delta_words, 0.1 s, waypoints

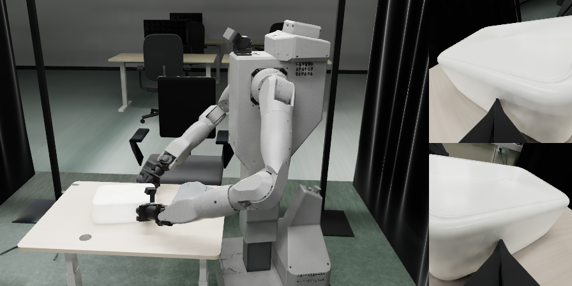R -350 872 1758, -48 27 -83, -87 -27 41, 0. L -325 869 1544, -70 26 67, 72 28 64, 0. Base. Camera 930, 0 34 94, 100 0 0

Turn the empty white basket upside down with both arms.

R right 2 up 1 tipaway 0 L right 3 tipaway 1 tipright 1 B500500500
